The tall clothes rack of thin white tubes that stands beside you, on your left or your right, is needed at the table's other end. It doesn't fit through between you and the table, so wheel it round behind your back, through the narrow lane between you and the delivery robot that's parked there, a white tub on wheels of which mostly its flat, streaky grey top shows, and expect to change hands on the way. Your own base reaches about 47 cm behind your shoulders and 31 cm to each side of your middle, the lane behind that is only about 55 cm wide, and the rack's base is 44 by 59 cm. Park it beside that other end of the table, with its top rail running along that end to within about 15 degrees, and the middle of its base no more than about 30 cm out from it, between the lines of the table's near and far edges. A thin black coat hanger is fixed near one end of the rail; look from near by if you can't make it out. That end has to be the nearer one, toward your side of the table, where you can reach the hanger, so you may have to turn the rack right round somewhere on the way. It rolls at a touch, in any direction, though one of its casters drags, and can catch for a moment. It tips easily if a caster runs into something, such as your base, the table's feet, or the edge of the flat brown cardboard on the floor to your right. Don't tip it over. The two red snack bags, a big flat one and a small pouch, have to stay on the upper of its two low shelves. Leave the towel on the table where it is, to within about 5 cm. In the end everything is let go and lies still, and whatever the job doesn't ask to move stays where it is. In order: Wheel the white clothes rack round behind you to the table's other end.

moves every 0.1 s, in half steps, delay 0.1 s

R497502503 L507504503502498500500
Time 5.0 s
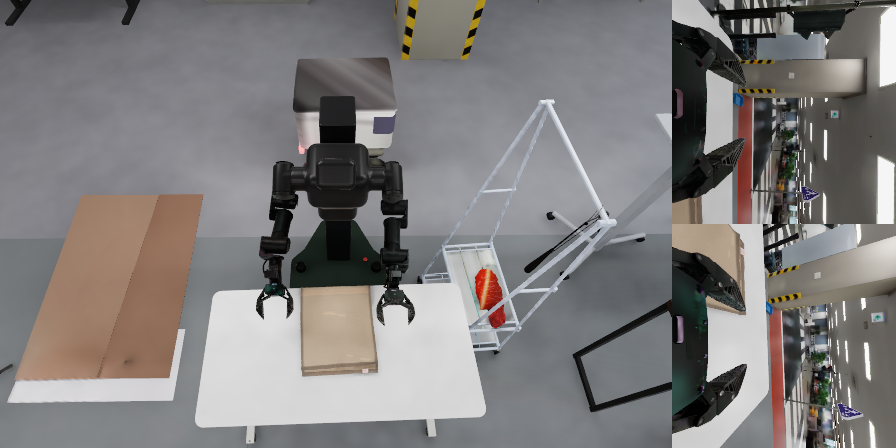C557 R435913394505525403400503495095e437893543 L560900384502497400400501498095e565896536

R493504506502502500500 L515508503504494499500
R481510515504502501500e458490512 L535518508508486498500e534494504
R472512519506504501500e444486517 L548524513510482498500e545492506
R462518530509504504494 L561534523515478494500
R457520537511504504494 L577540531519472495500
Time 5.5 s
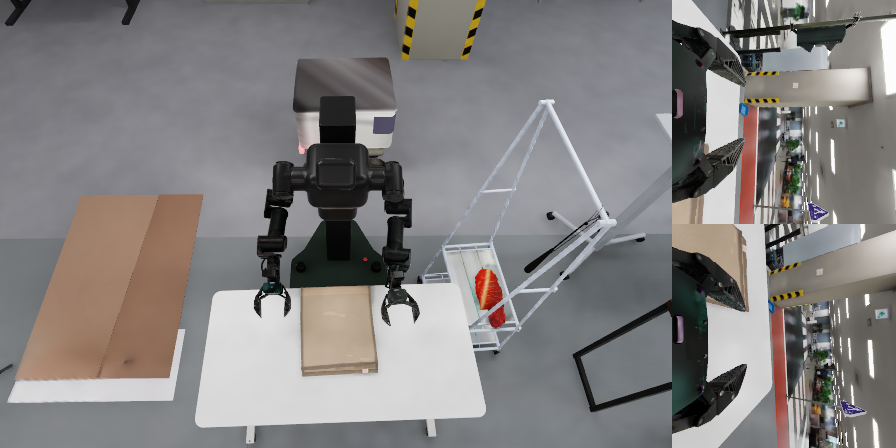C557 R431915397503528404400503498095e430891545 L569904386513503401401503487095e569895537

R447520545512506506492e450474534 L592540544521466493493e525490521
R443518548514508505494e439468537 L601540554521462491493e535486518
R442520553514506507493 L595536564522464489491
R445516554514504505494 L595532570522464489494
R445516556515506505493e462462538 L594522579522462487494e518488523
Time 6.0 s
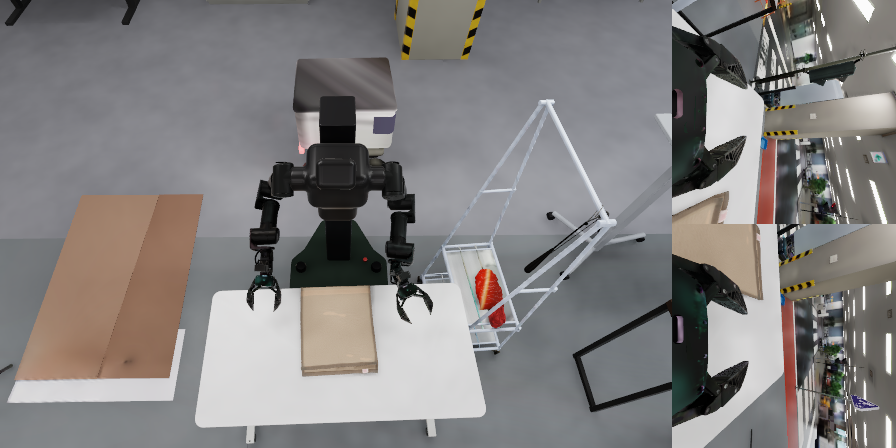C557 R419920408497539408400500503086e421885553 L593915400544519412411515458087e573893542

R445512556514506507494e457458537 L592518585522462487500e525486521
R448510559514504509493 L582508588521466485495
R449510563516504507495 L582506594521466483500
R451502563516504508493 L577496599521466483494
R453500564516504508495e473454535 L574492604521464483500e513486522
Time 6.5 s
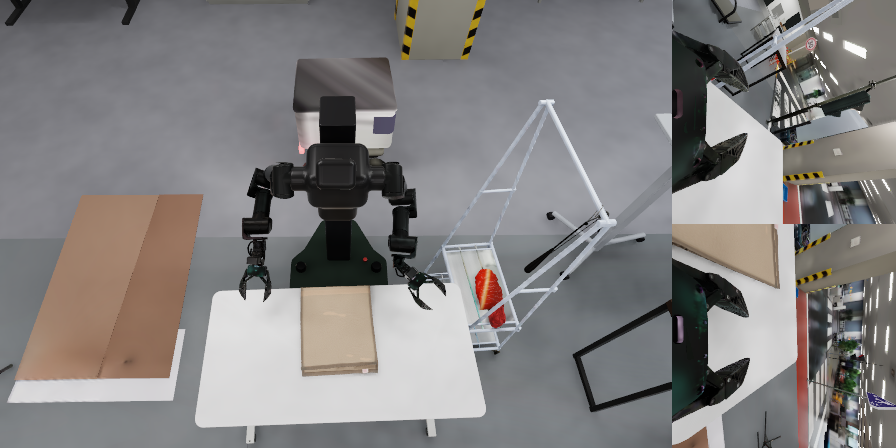C557 R406923423491550414400495507077e415876562 L616918422573525437432536436080e574891547

R458496565516502508493e471450535 L568480607520466479494e520484522
R458498567519500510494 L563474604522468478500
R465494568519500510493 L554466609522468478495
R466490567519498512495 L550458609519468477500e491490523
R474490566519498512500 L541456605519470477500e489490523
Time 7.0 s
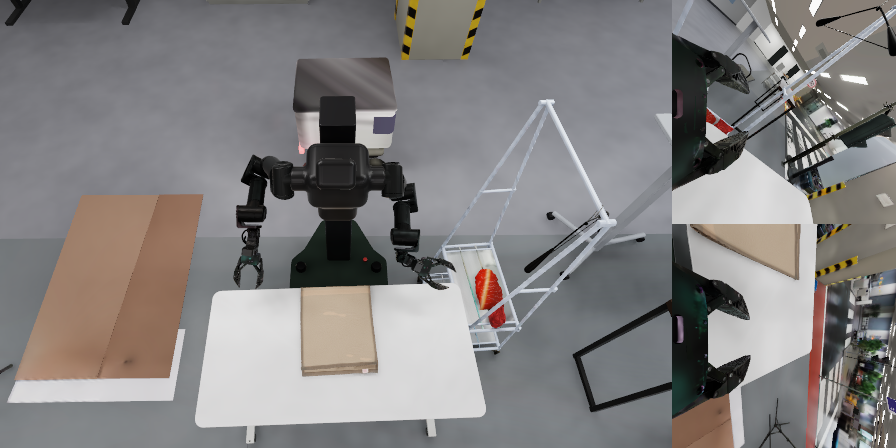C557 R397922439487562423401487507069e411865570 L632912450593519467463560429073e574889553

R478488563519498512500 L533456597518472479500
R484488553516496508500e482454521 L524456583514476482500
R486488544514496509500e481454517 L519458574514480482500
R488492538512496507500 L513464556511484487500
R495492530510496506500 L509472545510488489500e471502509
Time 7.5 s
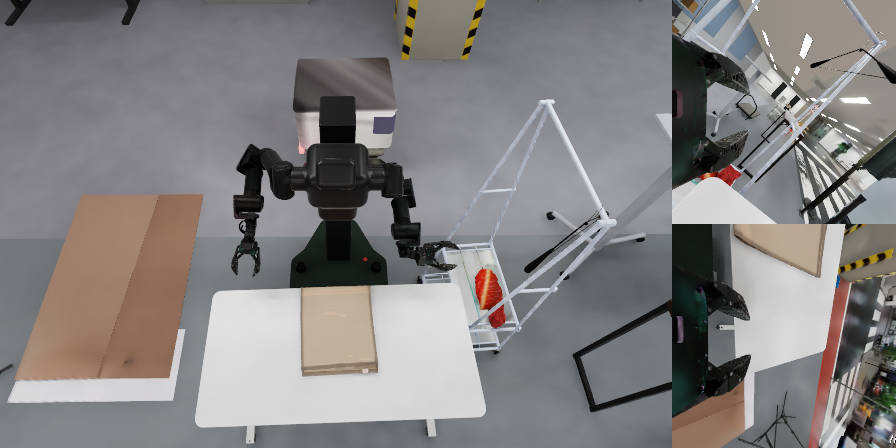C557 R393920453483572432402478501067e408855576 L639901472599505490490574433072e570887557

R497496521507498504500 L505478530504492493500e472502504
R498496511 L500492518503494497500
R499498504 L502494508
Re491490498 L501498504
Re491492498
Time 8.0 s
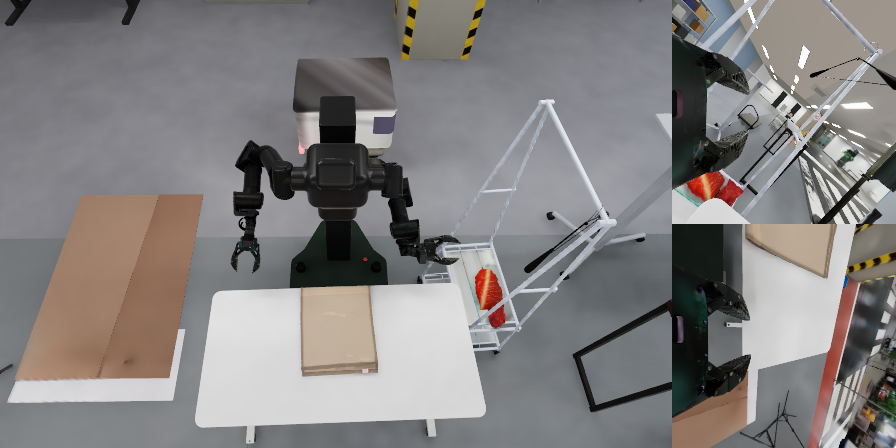C557 R393919456482574435403476499067e407852577 L640897477600500496497577436072e567887558

hold
hold
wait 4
R499506506502500500500 L504496493498502499500
R500510510 L508494484494504499500
R502524526508502498500 L518484463489510496500
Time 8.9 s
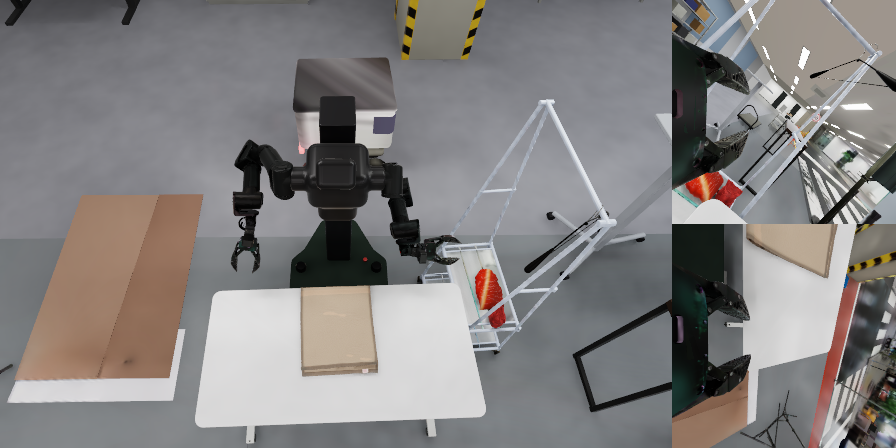C557 R392919457482574435403476499067e406850578 L640897477600500495497576435072e568887558

R503536540510502498500 L527474447485514495500
R502548559513504495500 L532458425480520492500
R501556574517506494500 L534444410477524489500e549500474
R500560588518506496500e509452522 L529428397478530485500e559494472
R504560596519506495500e510446524 L522416390481532482500
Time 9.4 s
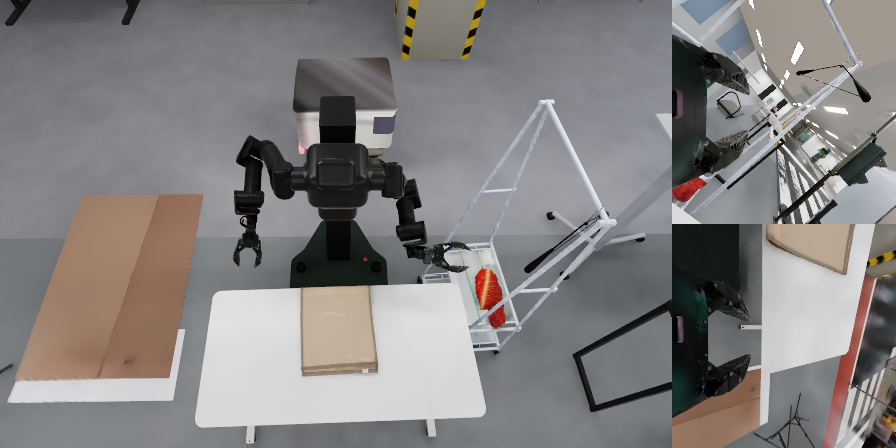C557 R392929469482580443402478500067e409845581 L647887459597491479490565424072e578886554

R503562610523506495500 L509408389487536478500
R500554607519506495500 L501404391488538476500
R501548611519506495500 L486406395494538473500
R504544614522506497500 L476408397499536471500
R504538614522506497500 L459416397507538470500
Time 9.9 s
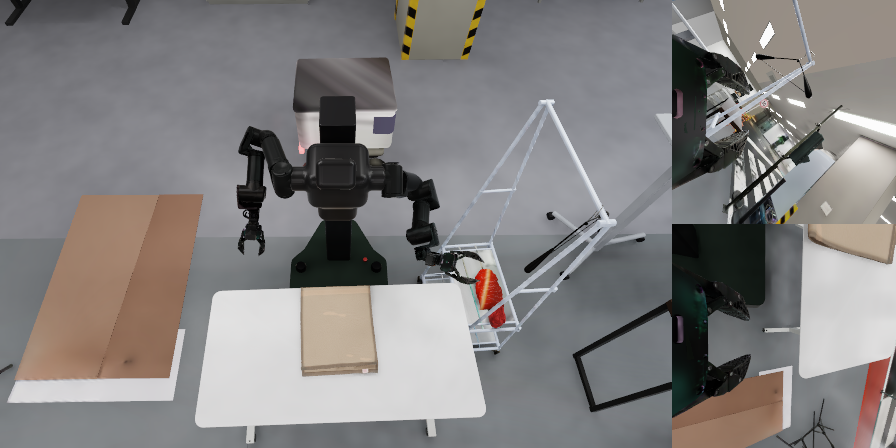C557 R392942494482589458402481501067e412832586 L647864432582469451477560424072e597879547

R506532614522506497500e501444506 L450418399511538467500
R505526616522506497500e499440502 L440434403517536465500
R507524618522504497500 L434446404520534464500e565440462
R507518618522502497500 L430468410528530463500e560434459
R507512618522504497500 L429484414532528462500
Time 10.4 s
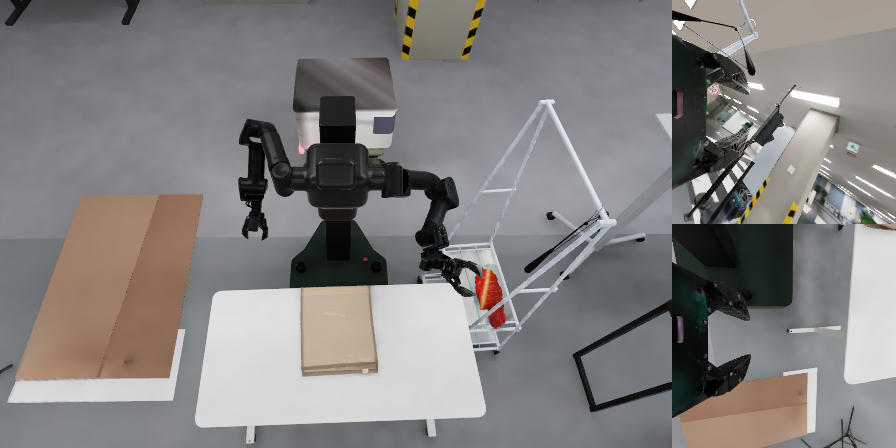C557 R392949522483595476402482502067e414820588 L633847407550458424476577441072e615865538

R505506618522504497500 L434506421536524463500
R507504619524502496500e494448491 L442522429540520462500
R507498619524502498500e487448487 L455542439544516461500
R509494617524502496500 L464552445545512463500
R511488617526502496500 L484568457547506464500
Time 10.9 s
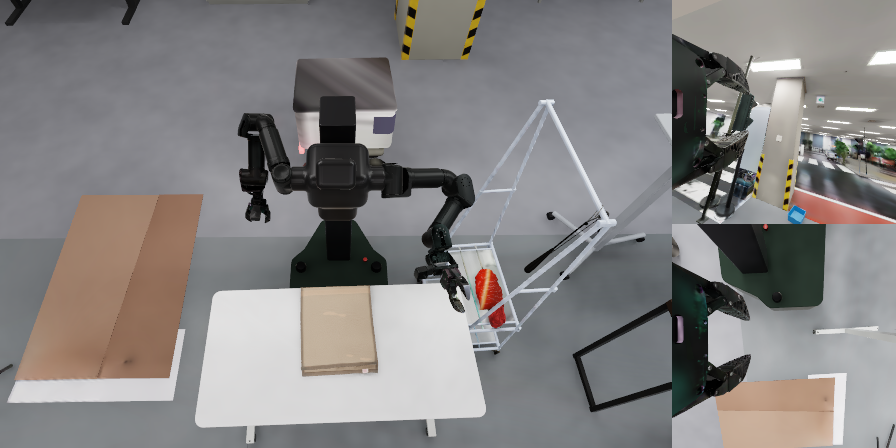C557 R393949550484599495401484500067e414808587 L618852388523477405497597476072e627845527

R509484617526500496500 L496574464547502464500
R510480615526500496500 L515584476550498466500
R510478615526502496500 L525586486550496468500
R510472611525502494500e487462480 L543586500548490470495
R510468613525500494500e482462477 L553584508548488470495
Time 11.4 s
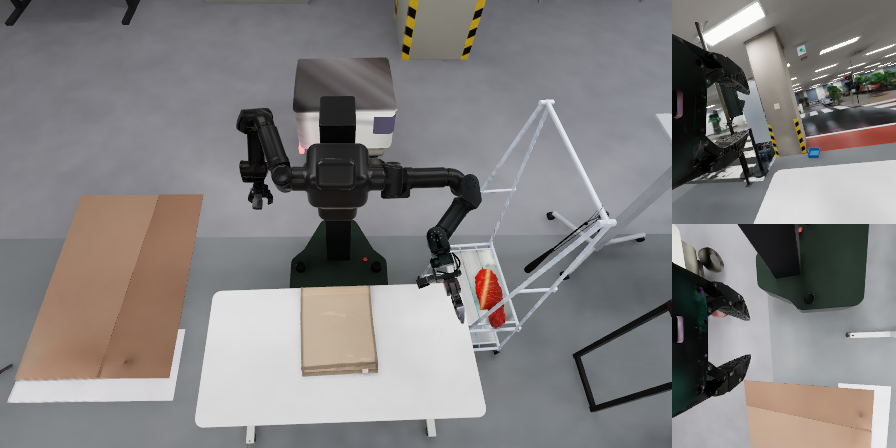C557 R394945578487598516401487498067e414799584 L621872381522515404527594520071e630833517

R510462611526500496500 L565580522547484473500
R511458610528502496500 L573574530547482473500
R511454606527502494500 L579566541547480475500
R510450603527502494500 L583558548545480475500
R508444603528502496500 L588548560544476477500
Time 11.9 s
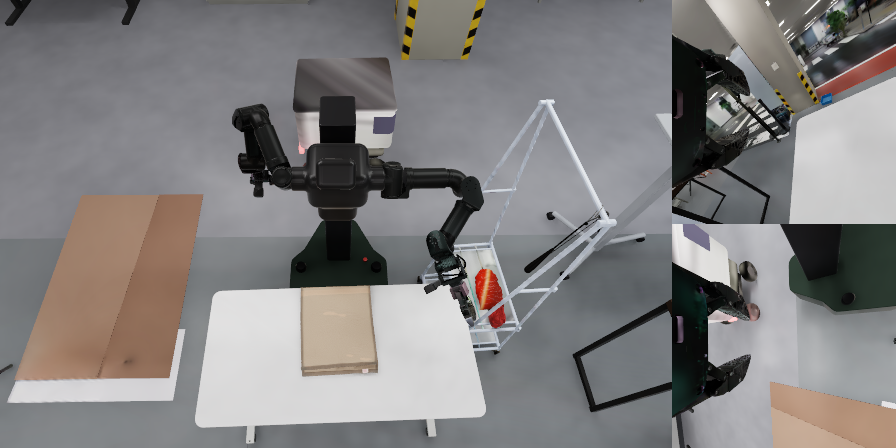C557 R396935604491592538400492497067e411791579 L639892389543546422540567562067e630830514

R509442599527502494500 L590542567544474477500
R511436598527502494500 L588528576542474478500
R508434595528502496500 L585522583542472478500
R508432588526502496500 L579512584537472481500
R508434578524502496500 L571502582535474484500
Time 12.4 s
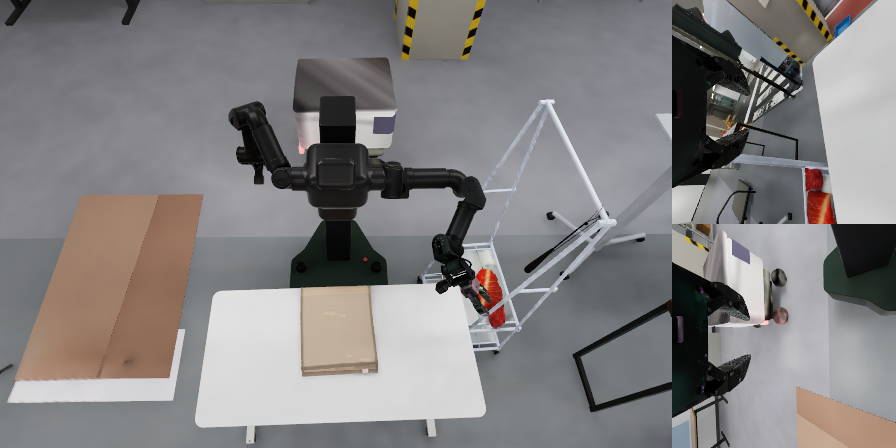C557 R397920628496581558400497497067e410785575 L661901410569559458531528591067e630830513

R508438568522502497500 L559496577530476487500
R507446558519502495500 L550490564526478488500
R506456544516502496500 L537490551520482489500
R506464536512502497500 L528488539514488491500
R507476523508502498500 L517492527509492496500
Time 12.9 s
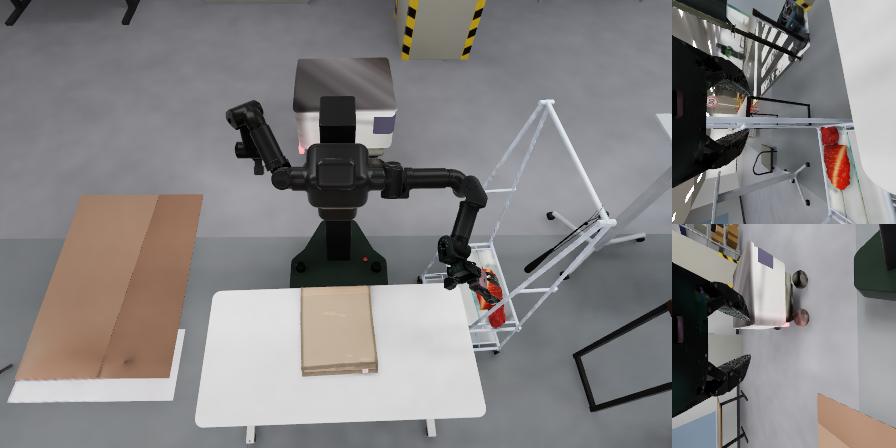C557 R398907642498571571400499498067e408782572 L674900427581557486515502599067e630830513

R506484517 L511496520506494499500
R506494507 L506496507
R505496505
R504498501
R504498501
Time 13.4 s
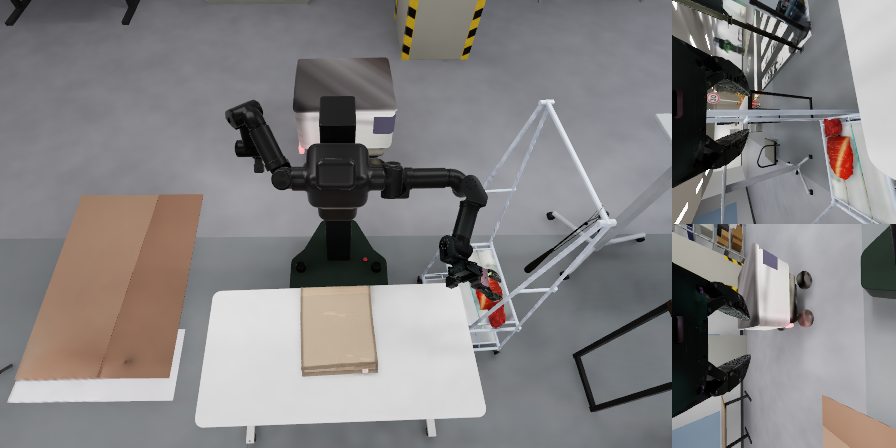C557 R398904645499569573400500499067e408781571 L676899430582556491512498599067e630830514

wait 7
L508502500500498500500
L518504498500494498500
L540508497501488496500
L559512497501484496500
L580514500501480494495
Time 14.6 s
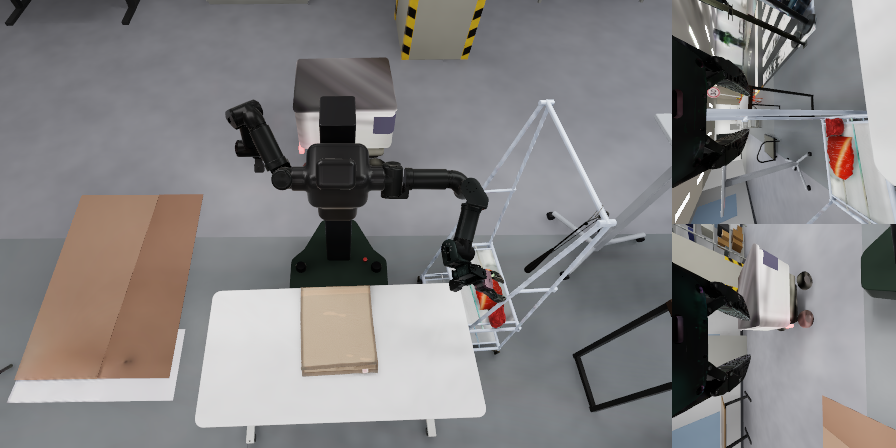C557 R399904645499569573400500499067e408781571 L681900430583556496505499600067e630827508

L589516504503478493495
L588514508503482493494
L581510512503486493500
L565510516501488496500
L552508512501492496500
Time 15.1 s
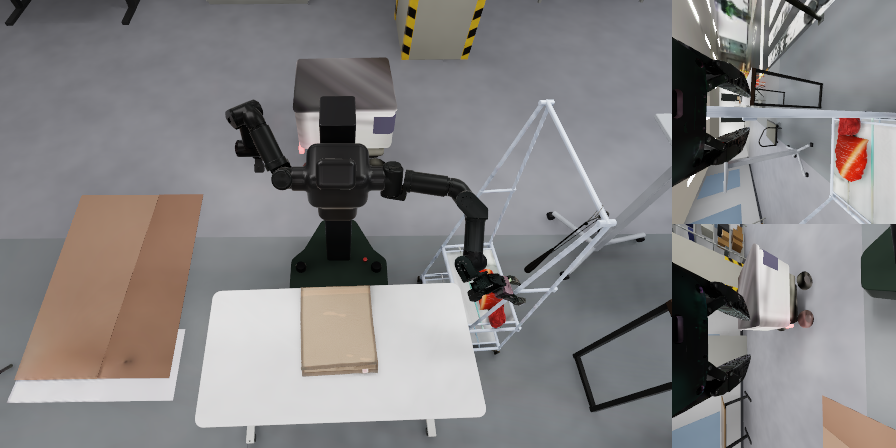C557 R399904645499569573400500499067e408781571 L701904431584553510489498599061e626824493

L535506508
L522504507501498498500
L511504502500498500460
L504502501500500500460
L500500500500500500460
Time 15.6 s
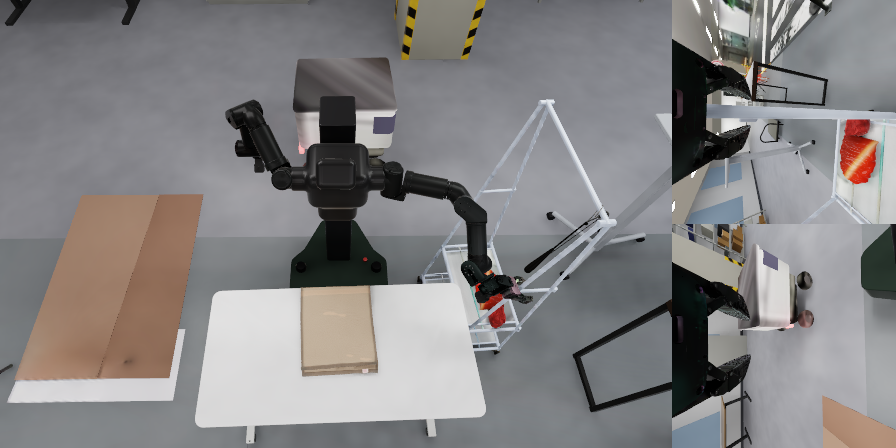C557 R399904645499569573400500499067e408781571 L707905432584552513486498599044e625825489

L500500500500500500466
L500502502500500500478
L500502500500500500485
L500500500500500500485
L500500502500500500485
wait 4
L503500503
L504500507
L510500518
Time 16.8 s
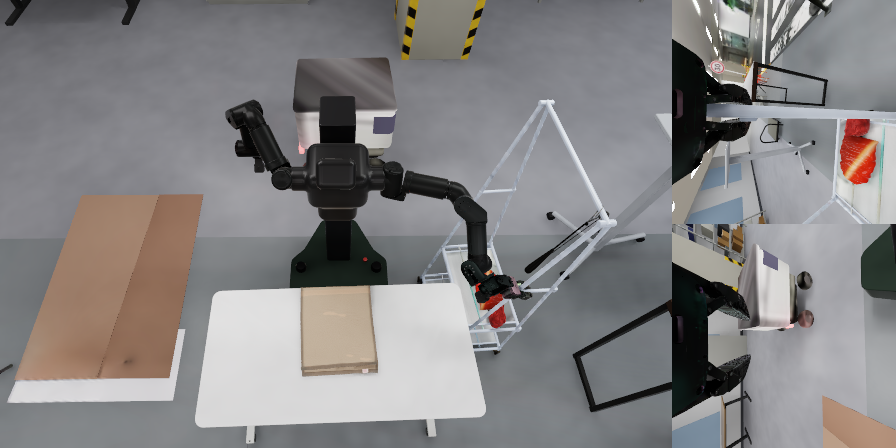C557 R399904645499569573400500499067e408781571 L707905432584552513486499599016e625825490

L517500527502498500490
L524500542502496500490
L526500549500494500490
L533500562500494500490
L536500567500494500490
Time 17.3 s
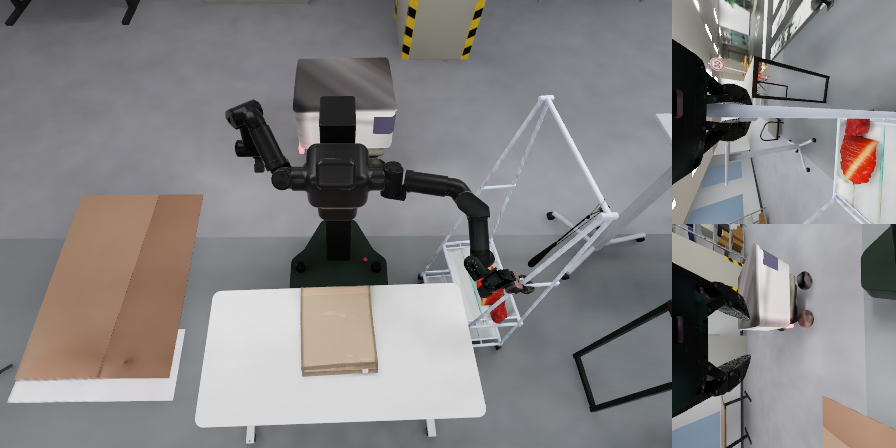C557 R399904645499569573400500499067e408781571 L712905440584552515484498599016e627826496

L540500575500494500490
L541500577500492500490
L540500581500492500490
L540500581500492500490
L540500581500492500490
